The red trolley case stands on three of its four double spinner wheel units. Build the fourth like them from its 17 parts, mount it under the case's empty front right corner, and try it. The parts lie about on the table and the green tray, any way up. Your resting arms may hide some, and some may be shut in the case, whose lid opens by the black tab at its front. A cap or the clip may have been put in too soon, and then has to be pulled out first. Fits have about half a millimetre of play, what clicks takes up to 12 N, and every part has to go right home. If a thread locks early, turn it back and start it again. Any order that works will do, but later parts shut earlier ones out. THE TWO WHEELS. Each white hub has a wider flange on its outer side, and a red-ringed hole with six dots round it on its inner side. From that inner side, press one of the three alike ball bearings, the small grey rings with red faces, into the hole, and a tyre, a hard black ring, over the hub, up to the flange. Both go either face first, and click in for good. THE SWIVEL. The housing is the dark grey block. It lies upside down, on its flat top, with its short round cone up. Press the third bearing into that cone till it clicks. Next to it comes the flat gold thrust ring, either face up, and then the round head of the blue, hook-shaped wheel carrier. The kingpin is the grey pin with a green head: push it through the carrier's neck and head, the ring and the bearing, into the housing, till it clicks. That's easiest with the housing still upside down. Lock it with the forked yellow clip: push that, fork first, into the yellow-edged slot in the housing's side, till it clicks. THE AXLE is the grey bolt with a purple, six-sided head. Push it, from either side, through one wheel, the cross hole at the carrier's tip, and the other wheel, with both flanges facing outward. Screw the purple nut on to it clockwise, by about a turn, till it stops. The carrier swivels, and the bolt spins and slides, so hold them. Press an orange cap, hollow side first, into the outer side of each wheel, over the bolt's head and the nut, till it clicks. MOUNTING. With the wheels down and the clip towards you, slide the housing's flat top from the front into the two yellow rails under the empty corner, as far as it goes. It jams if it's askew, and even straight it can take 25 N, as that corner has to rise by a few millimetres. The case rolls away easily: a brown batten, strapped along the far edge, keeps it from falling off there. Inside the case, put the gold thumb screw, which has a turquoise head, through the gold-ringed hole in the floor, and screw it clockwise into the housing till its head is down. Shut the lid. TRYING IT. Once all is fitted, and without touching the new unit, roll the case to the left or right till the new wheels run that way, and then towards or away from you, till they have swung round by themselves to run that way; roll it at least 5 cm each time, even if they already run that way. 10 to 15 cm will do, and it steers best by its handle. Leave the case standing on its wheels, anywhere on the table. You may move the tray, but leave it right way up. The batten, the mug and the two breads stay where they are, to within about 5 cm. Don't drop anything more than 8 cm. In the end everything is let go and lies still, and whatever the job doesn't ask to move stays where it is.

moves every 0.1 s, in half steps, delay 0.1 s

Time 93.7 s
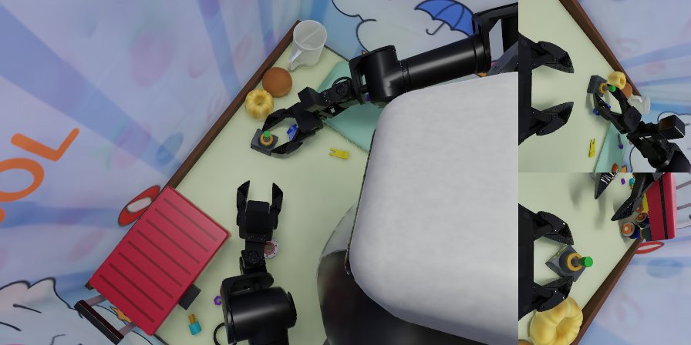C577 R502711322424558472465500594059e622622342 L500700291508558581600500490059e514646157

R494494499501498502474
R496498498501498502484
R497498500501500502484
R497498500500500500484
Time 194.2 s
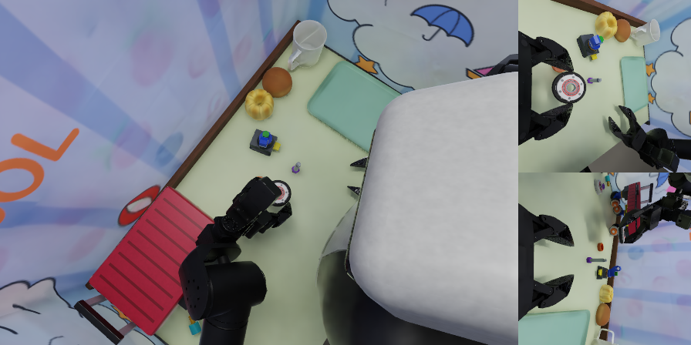C577 R560705296405527518518500598059e636625325 L512691284548576543569498427067e481643173

L510512533498502507490
L508512524496500505490
L505510519499500506490
L505506516501502504490
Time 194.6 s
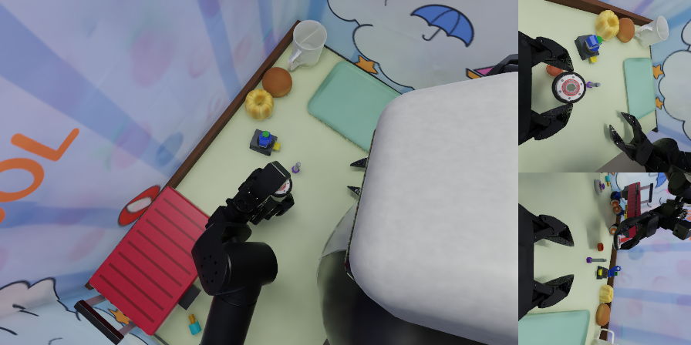C577 R560705296405527518518500598059e636625325 L514694289545579541569499427067e480645181

L503506513500500503490
L501504514500500503490
L502504516500500503490
L501504514500500503490
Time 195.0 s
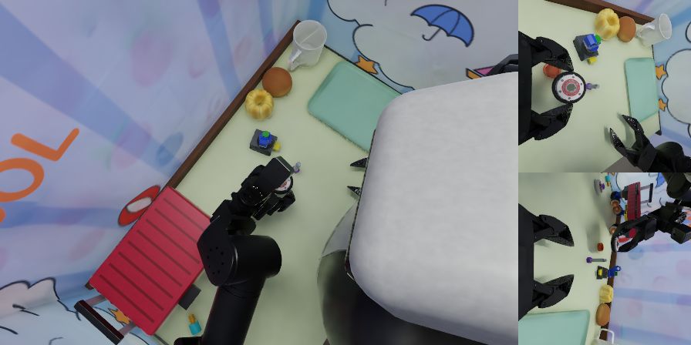C577 R560705296405527518518500598059e636625325 L514697291543581540569500427067e480646184

L502500509
L501498504
L500496503
L500496503
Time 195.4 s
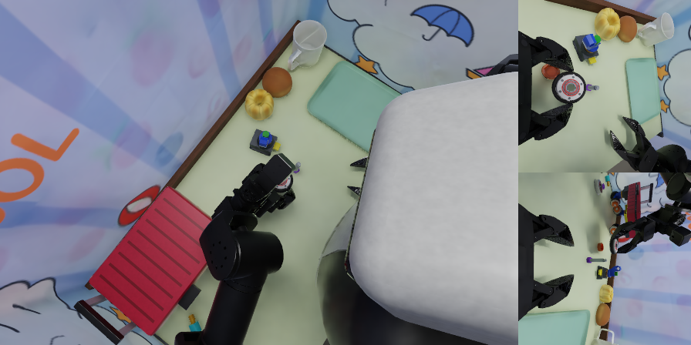C577 R560705296405527518518500598059e636625325 L514697292543581540569500427067e480646186

L501496504
L501496504
L500496503
hold
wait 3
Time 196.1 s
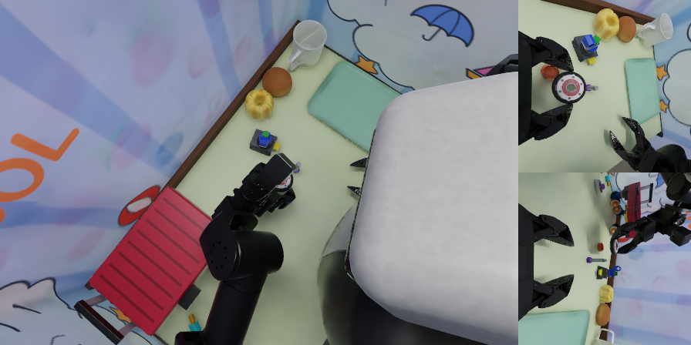C577 R560705296405527518518500598059e636625325 L514697292543581540569500427067e480646187

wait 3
L517500515
L536502530502500499490
L550500539
L548502539502500496490
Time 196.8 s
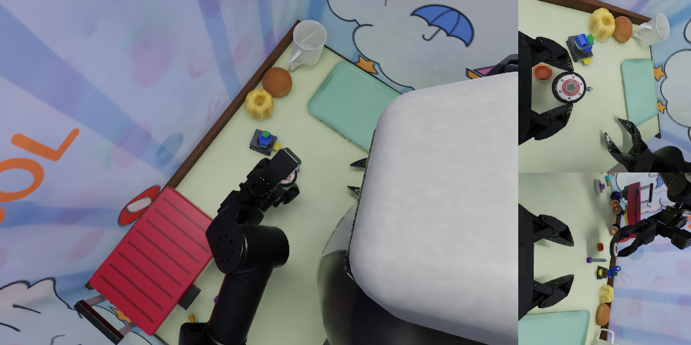C577 R560705296405527518518500598059e636625325 L519697297543581541569500428067e482648191

L545502539
L540504532502500496490
L533502523
L516506511
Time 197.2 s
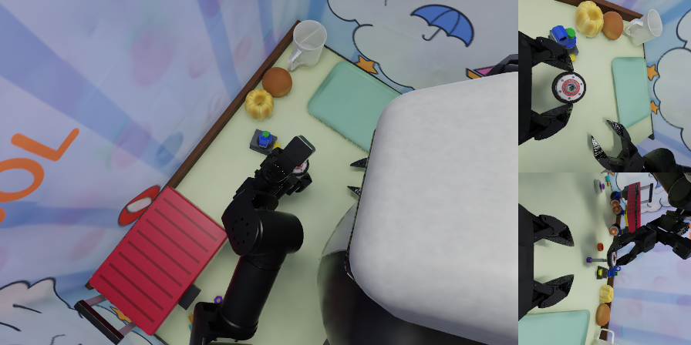C577 R560705296405527518518500598059e636625325 L526697304544579543569500428067e486650197

L507510502
L502514499
L503516498
L502514499
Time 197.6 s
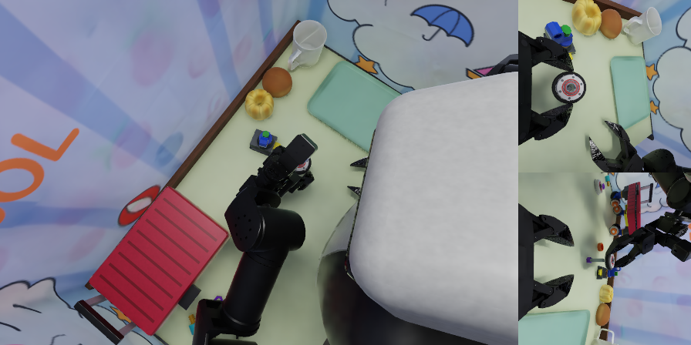C577 R560705296405527518518500598059e636625325 L527699304544579543569501427067e487651198

L502512499
L500508497
L502506496
L502504496
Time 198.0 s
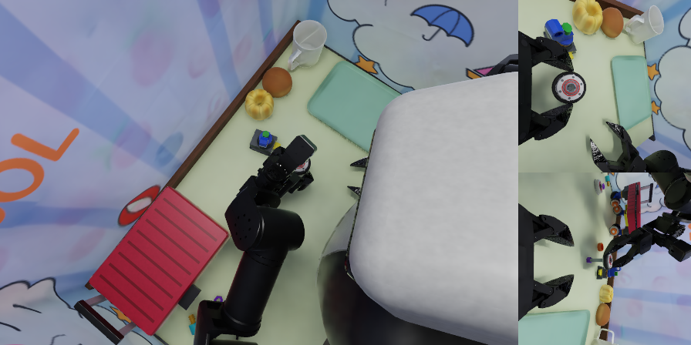C577 R560705296405527518518500598059e636625325 L526700304544579543569501427067e487651197

L506504498
L504504499
L504504502
L501504502
hold
L500502497
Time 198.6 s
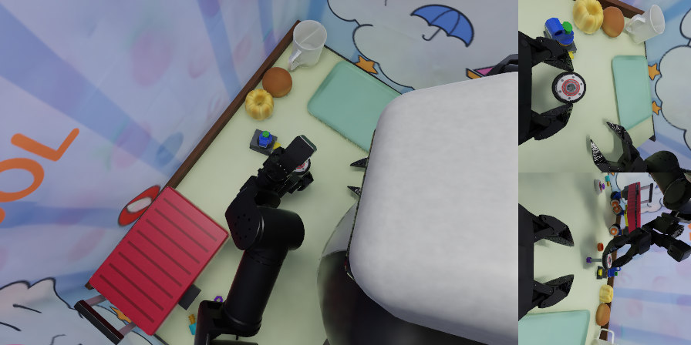C577 R560705296405527518518500598059e636625325 L527701304544579543569500428067e487651197

L501504494
L502504496
L506504498
L507502502
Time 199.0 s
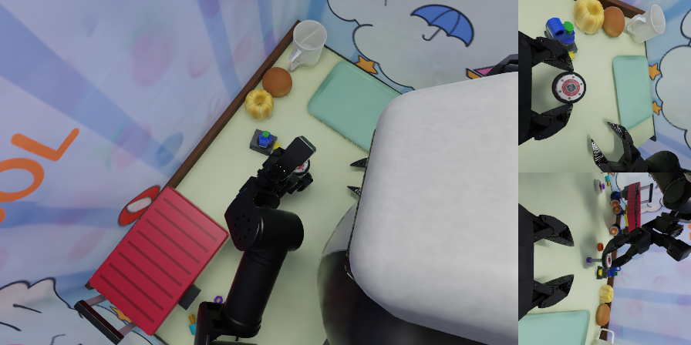C577 R560705296405527518518500598059e636625325 L526701304544579543569501428067e487651197

L505504504
L503504500
L500504500
L502502499
